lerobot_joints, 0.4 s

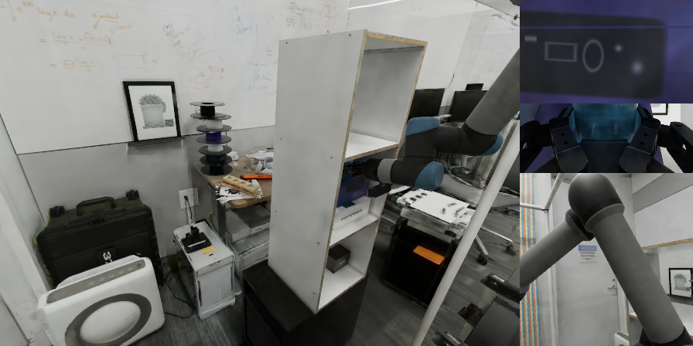R joints -218 -34 100 -48 50 -11, 699 -180 -102, 97 5 -23, -5 100 1, 63. Camera 171 509 217, 77 -49 -40, -52 -85 3
{"j1.pos": -218.5, "j2.pos": -34.2, "j3.pos": 100.3, "j4.pos": -48.2, "j5.pos": 50.0, "j6.pos": -11.5, "grip.pos": 74}

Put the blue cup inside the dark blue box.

{"j1.pos": -218.2, "j2.pos": -34.1, "j3.pos": 98.6, "j4.pos": -44.3, "j5.pos": 50.2, "j6.pos": -13.3, "grip.pos": 27}
